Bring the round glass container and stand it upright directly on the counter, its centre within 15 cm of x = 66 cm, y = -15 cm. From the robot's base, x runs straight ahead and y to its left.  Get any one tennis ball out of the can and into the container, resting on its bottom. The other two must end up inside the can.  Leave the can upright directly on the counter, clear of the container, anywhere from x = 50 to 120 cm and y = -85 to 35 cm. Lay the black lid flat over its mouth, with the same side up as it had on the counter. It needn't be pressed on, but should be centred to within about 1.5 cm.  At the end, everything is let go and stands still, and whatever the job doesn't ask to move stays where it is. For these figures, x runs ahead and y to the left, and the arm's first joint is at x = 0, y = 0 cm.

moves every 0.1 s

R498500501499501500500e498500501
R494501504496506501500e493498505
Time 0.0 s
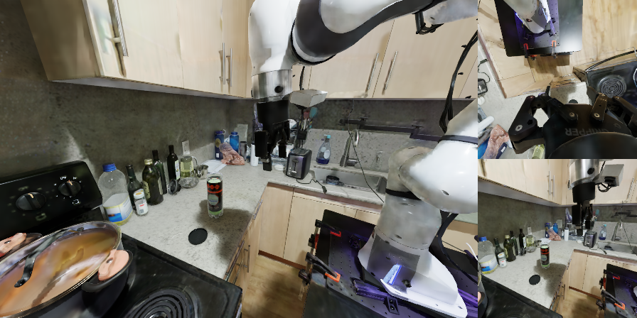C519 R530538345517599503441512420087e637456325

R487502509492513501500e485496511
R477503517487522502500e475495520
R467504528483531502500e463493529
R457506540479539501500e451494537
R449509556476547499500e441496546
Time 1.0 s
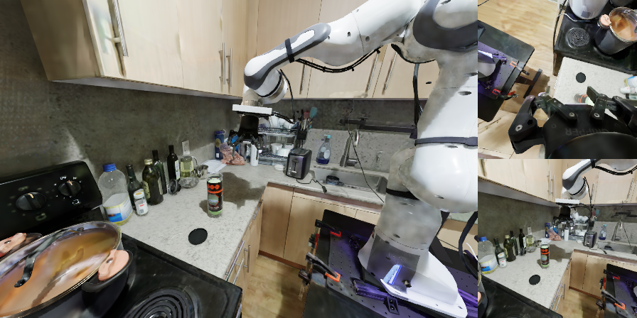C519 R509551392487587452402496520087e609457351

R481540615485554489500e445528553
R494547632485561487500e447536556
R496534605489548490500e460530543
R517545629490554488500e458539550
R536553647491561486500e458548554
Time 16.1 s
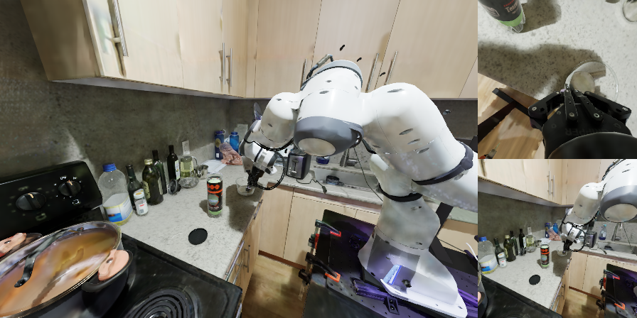C519 R518617448464592514489481598005e552498337

hold
hold
hold
hold
hold
R501500501500500500540
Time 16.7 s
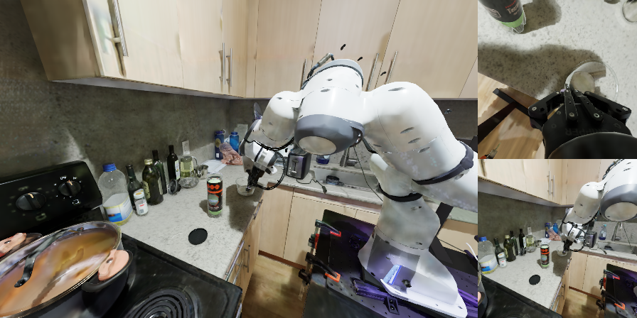C519 R518616447463592513490482598006e553498337

R501500501500500500540
R501500501500500500538
R500500500499500500528
R500501500499500500519
R500501500499499500510
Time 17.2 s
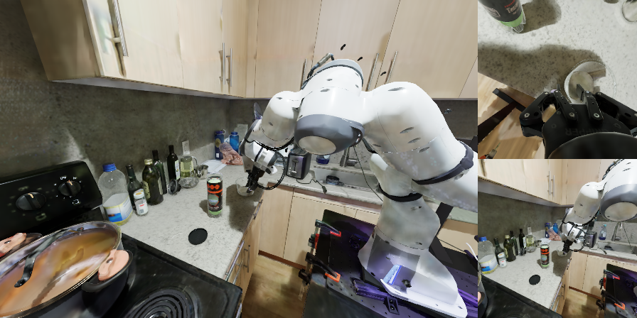C519 R518616448463592514490481598044e553498337

hold
hold
hold
R498501498
R498501498
hold
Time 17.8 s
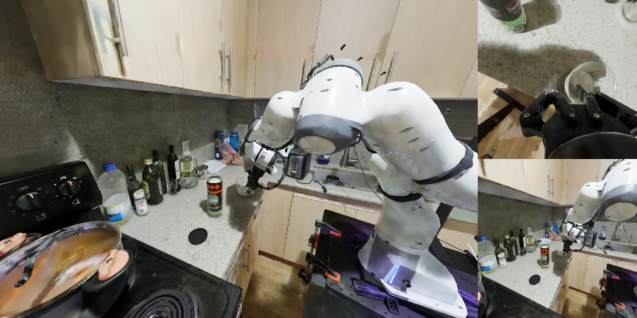C519 R518616448463592513489482598045e553498337

hold
R503491499
R507482498
R513466496
R518453492
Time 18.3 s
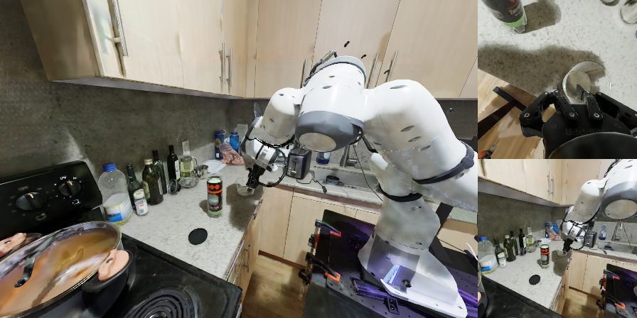C519 R520612449464592513487481597045e554495337

R519442484498499503540
R517436475495498506540
R503451469491494511540
R490468467488490515530
R480483468487487518521
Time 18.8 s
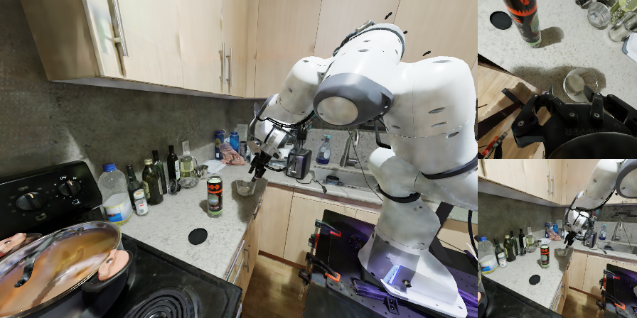C519 R521595443454589503481487597080e563482336

R476489472487485518512
R473491476487485519500
R468490479487485520500
R466489482488486520500
R465490483488486519500
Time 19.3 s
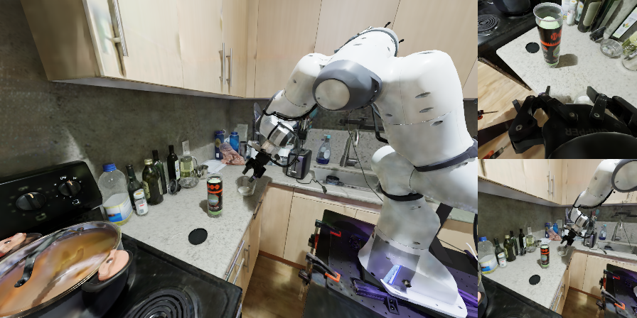C519 R512591433437574477463497593087e568478348

R466493483488486518500
R466495482488486518500
R468499483488486516500
R471503485489488514500
R478509489491490509500
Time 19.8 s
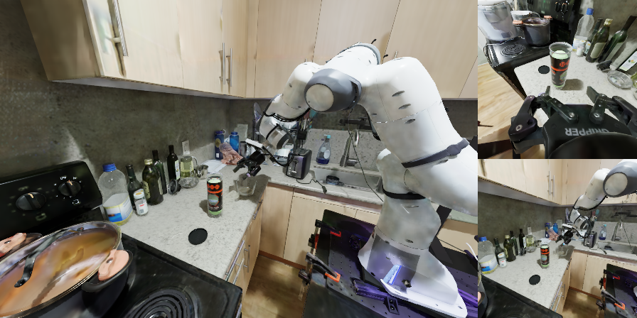C519 R501584426427551454446498584087e569480360

R481515491492492506500
R484518491493493504500
R485519492493493503500
R487520493494494502500
R491520495495496500500
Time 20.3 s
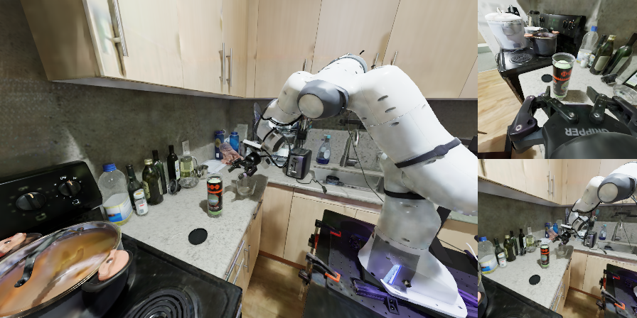C519 R496582423427539444439497579087e568485366

R492521495495497500500
R491520494495497500500
R490520493494496500500
R492521494495496499500
R494522496496498498500
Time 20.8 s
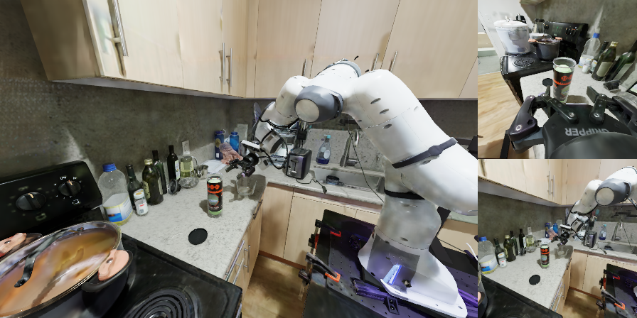C519 R493581422428534440435496576087e567488369

R496523497497499497500
R498523497497500496500
R498523497497500496500
R498523497497500496500
R499521497497500496500
